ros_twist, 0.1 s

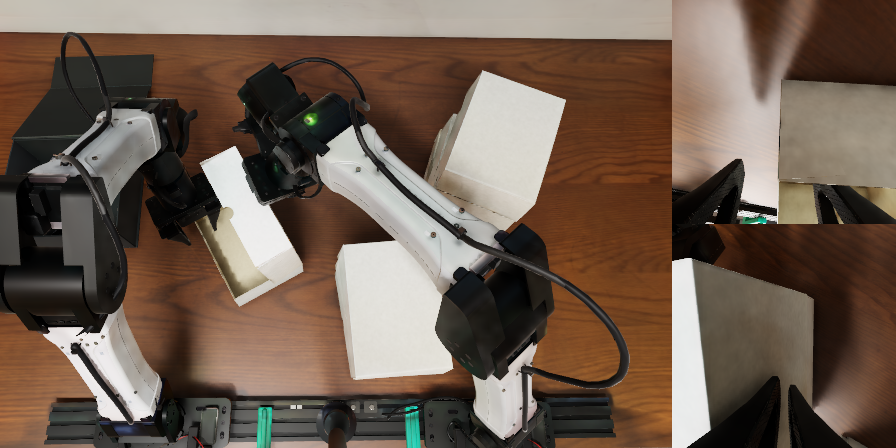R 344 102 150, 7 39 -92, 50 -81 -31, 3. L 302 226 46, -31 -18 -93, 51 -86 -1, 43. Camera 66 13 790, 33 -3 -94, 1 -100 3

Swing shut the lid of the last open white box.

right_twist: {linear: {x: 0.000, y: -0.004, z: -0.001}, angular: {x: 0.00, y: 0.00, z: 0.00}}
right_gripper: {position: 0.003}
left_twist: {linear: {x: -0.005, y: 0.007, z: 0.056}, angular: {x: -0.13, y: -0.14, z: 0.00}}
left_gripper: {position: 0.050}
